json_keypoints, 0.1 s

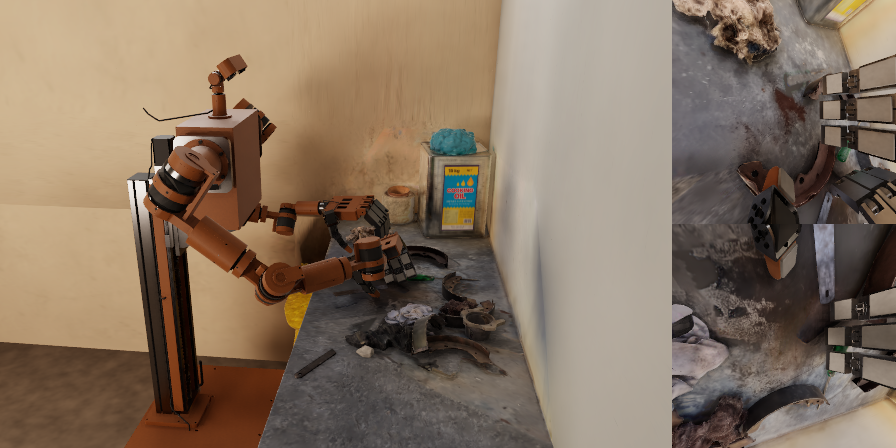R 490 17 24, 24 -21 -95, -81 -58 -8, 73, tips -132 -44 138, -176 -127 126, -152 -157 130, -126 -181 117. L 394 238 75, 4 4 -100, 86 51 6, 71, tips -133 54 133, -163 133 128, -139 162 127, -113 187 115. Camera 511 -1715 871, -9 93 -34, 99 10 0
{"right": {"points": [460.9, 41.9, 137.6, 527.7, 43.6, 27.6, 452.4, -10.0, 20.2], "thumb": [-132.0, -44.3, 138.4], "index": [-175.8, -126.7, 125.8], "middle": [-152.2, -157.2, 129.5], "ring": [-125.8, -181.3, 116.9]}, "left": {"points": [389.6, 232.7, 195.2, 433.3, 261.2, 78.0, 355.4, 214.9, 72.9], "thumb": [-132.6, 54.2, 133.2], "index": [-162.9, 133.1, 127.8], "middle": [-139.1, 161.9, 127.0], "ring": [-113.4, 186.6, 115.0]}}

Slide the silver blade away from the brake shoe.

{"right": {"points": [454.6, 36.2, 137.6, 521.0, 38.8, 27.6, 446.9, -15.7, 20.2], "thumb": [-131.9, -43.9, 138.7], "index": [-176.2, -126.9, 125.5], "middle": [-152.5, -157.4, 129.4], "ring": [-126.3, -181.7, 116.7]}, "left": {"points": [382.6, 227.4, 191.7, 425.3, 252.8, 73.6, 350.9, 202.6, 70.0], "thumb": [-132.4, 54.4, 133.1], "index": [-162.7, 132.9, 127.8], "middle": [-139.8, 162.6, 126.7], "ring": [-113.7, 186.8, 114.9]}}
